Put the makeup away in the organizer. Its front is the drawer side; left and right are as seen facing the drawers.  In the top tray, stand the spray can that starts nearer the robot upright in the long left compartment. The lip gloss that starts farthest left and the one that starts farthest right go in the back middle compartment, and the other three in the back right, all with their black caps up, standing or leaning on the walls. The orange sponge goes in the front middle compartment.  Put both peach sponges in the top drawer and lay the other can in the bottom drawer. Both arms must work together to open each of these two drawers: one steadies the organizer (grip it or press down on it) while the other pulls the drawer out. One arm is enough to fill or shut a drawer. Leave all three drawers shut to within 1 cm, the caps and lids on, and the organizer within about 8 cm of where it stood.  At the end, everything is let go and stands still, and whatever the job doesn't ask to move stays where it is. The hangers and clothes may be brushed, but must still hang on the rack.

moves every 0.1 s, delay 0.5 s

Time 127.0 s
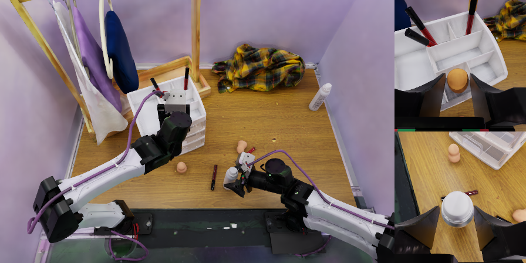C561 R524717326414535537539498592060 L481676368501526596600500499045

R499497503499503502477 L490460493494499499500
R499497502499502502486 L483464490491498498500
R499497501500501501486 L469480485487497498500
R499497501500500501486 L459490481485495498500
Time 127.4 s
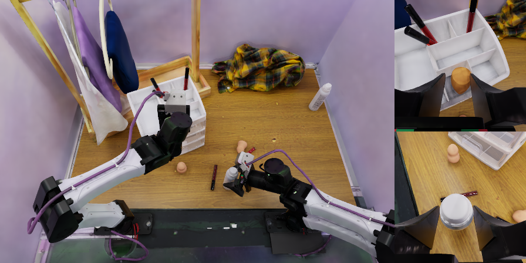C561 R524717326414535537539498592052 L481677367500529596600503499045

R499498500 L467497482487497499500
R503498498498500498490 L466499480488496498500
R507498496496500496490 L466502479488497497500
R507498496496500495490 L471502483490497498500
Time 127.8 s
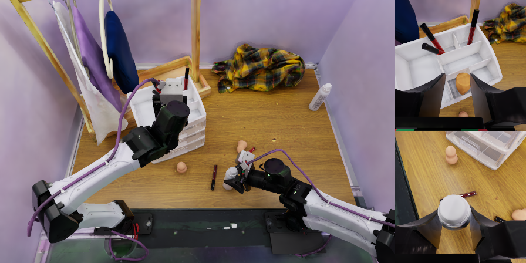C561 R524717327415535539542500591043 L477664366499532595600500501045

R505483498497501496490 L468500482491496497487
R501468501497501497490 L469500481491496497487
R500464503 L473501484492496497489
R494455506 L473501483492496497500
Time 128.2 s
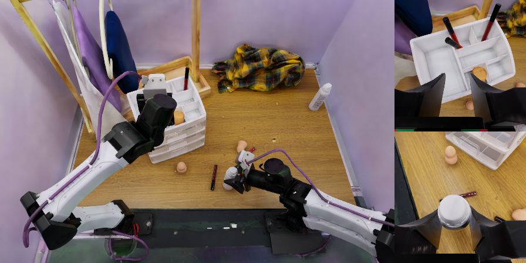C561 R524717326415535539542500591043 L467664362494542590600499506045

R490456507 L477501483493497497500
R486454508499501499490 L475502483493496497500
R488461506 L481501485494497498500
R486463507 L481503485494497498500
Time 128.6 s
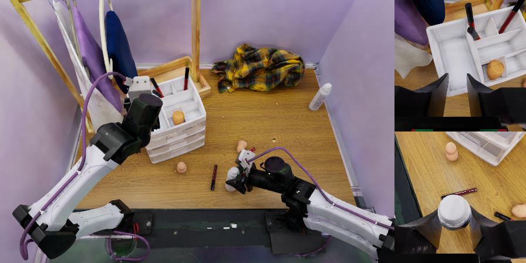C561 R525712326416539539543501590043 L456666359489550586599499513033

R485464509499501499490 L480506484493497499500
R480454512499501500490 L475508483492496499500
R482456511 L480507484493497499500
R482458510 L481510483492498499500
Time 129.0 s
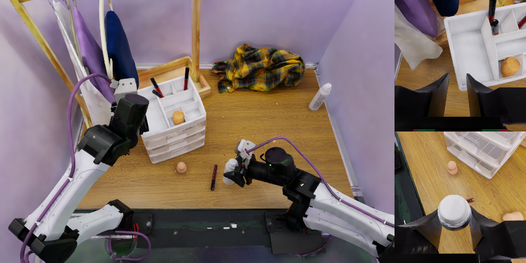C561 R521700328416538539543502591043 L448667355486554583598497518032

R481461509 L480513483491498500500
R476458511 L476517481489497501500
R481463509 L482515484491498501500
R480461510500502501490 L483515483490499501500
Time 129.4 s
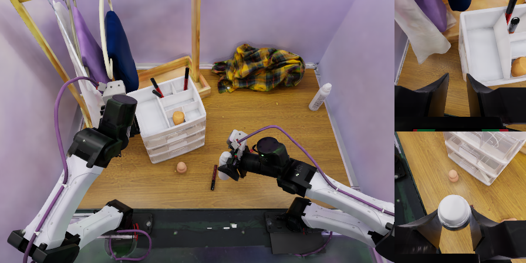C561 R515692331417540539543503590043 L441668352482557580597496525032

R480463510 L481515483490499501500
R474459512 L476517481489497501500
R481466510 L483514483490499501500
R481467509499502499490 L489512485491501500500
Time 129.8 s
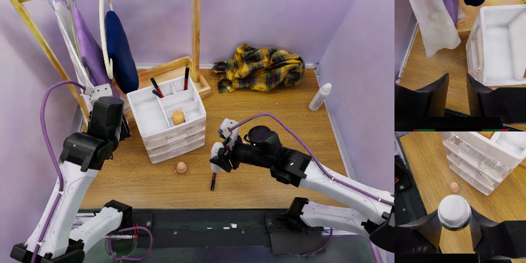C561 R508683334417540538543503590043 L434670349478561576595495531032

R479468510498502498490 L491510487492501500500
R475465511498502497490 L489510488492500500500
R472463514 L492509490494501500500
R474465514 L498507492495502500500
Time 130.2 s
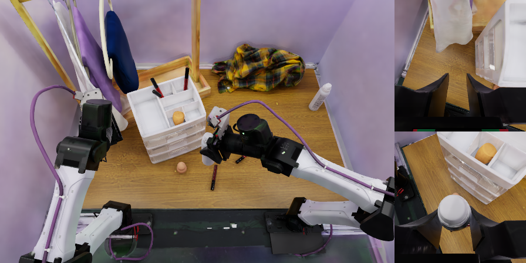C561 R500675338417541539544504590043 L427673345473566571593497537032

R473464514499502500490 L502506493496503500500
R481471510 L503504495496503500500
R481473512 L502504495496503500500
R480474514501502500490 L502504495496503500500
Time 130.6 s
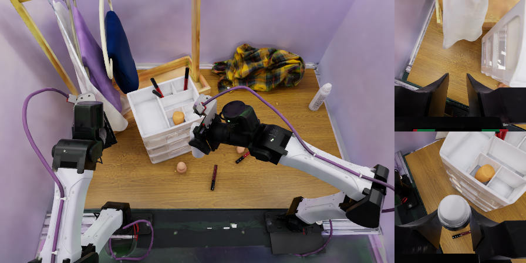C561 R491667342419543539545505589043 L423675343472569567592498540032

R473469519 L502503496497502500500
R481475514 L501502497
R482479516502501501490
R483481518502502501490
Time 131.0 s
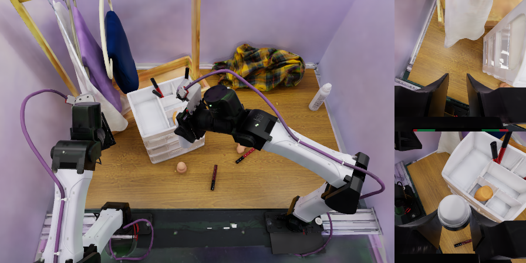C561 R483661346419543540546506588043 L423675342473569567592499539032

R475477524503502502490
R482480520503502502490
R484486521504502501490
R489489520504503501490
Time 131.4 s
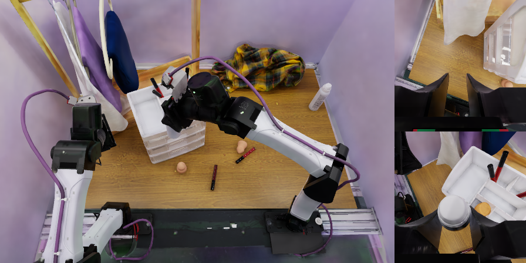C561 R474656352419543541548505588043 L424676341474571565593500537032

R487485523506503502490
R488486522506503503490
R492486519506502502490
R495485516506502502490
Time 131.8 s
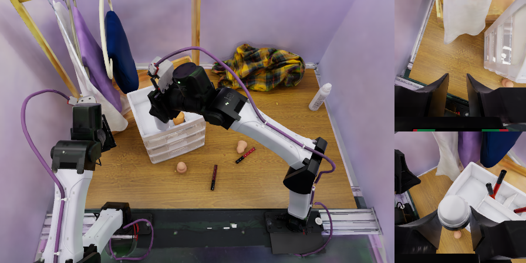C561 R465654358419541542548505587043 L424676341474571565593500537032

R497483514506501502490
R500483513506501502490
R501485512506501502490
R501486512506501501490
